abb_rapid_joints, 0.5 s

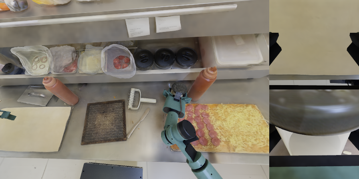R joints 115 -65 -111 -95 -15 69 63, 635 -464 47, 85 -31 -43, -34 -94 0, 74. L joints 49 81 -89 -108 -30 143 -36, 407 457 107, 0 1 -100, 2 -100 -1, 75. Camera 290 -275 624, 52 10 -85, 7 -99 -8
T_ROB_R: MoveAbsJ [115.3,-65.0,-110.9,-95.3,-14.7,69.2,63.5], vmax, fine, tool0;
T_ROB_R: g_MoveTo 73.6;
T_ROB_L: MoveAbsJ [49.3,81.1,-88.5,-108.4,-30.4,143.4,-36.1], vmax, fine, tool0;
T_ROB_L: g_MoveTo 75.4;

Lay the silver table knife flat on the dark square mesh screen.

T_ROB_R: MoveAbsJ [113.9,-65.3,-110.9,-99.4,-15.3,72.3,63.1], vmax, fine, tool0;
T_ROB_R: g_MoveTo 75.3;
T_ROB_L: MoveAbsJ [49.0,80.9,-88.7,-108.3,-30.5,143.5,-35.9], vmax, fine, tool0;
